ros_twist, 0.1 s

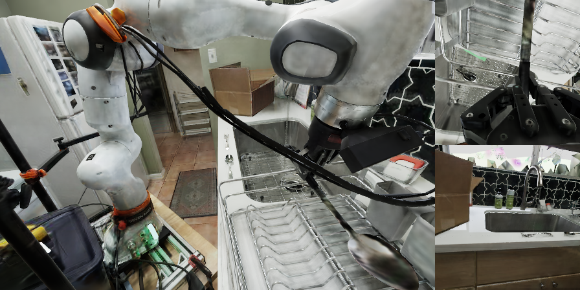R 277 -484 395, 14 31 -94, -91 42 0, 19. Camera -122 -626 682, 60 67 -44, 70 -70 -13

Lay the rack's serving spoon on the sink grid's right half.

twist: {linear: {x: 0.079, y: 0.078, z: 0.063}, angular: {x: -0.01, y: 0.01, z: -0.06}}
gripper: {position: 0.000}
